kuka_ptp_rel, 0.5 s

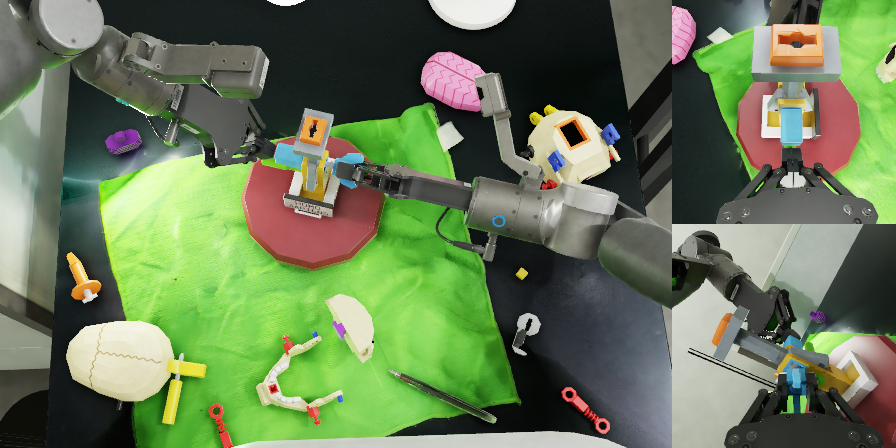R joints 41 35 -86 -63 103 5 51, 423 -1 95, 27 96 -1, 49 -15 -86, 17. L joints -79 33 115 -59 -53 -14 -61, 447 87 93, -18 -68 -71, -97 26 0, 0. Camera 105 19 891, 30 -1 -95, -3 -100 0

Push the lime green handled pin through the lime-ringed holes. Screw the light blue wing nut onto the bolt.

R: PTP_REL {A1 -0.21, A2 0.54, A3 -0.33, A4 -0.19, A5 -3.30, A6 -4.85, A7 0.63}
R: GRIP(55.6)
L: PTP_REL {A1 0.09, A2 -0.04, A3 0.04, A4 0.11, A5 0.01, A6 -0.11, A7 0.03}
